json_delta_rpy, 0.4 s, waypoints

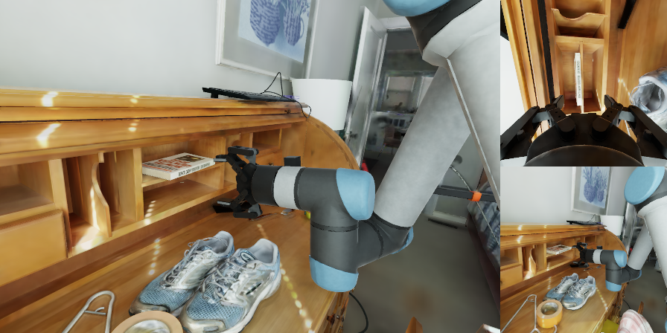R 596 -32 250, 98 -3 -17, -17 0 -99, 85. Camera 259 383 430, 51 -82 -26, -83 -55 7

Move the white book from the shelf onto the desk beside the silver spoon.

{"arm": {"position": {"x": 22.3, "y": 2.8, "z": 1.1}, "grip": 0.88}}
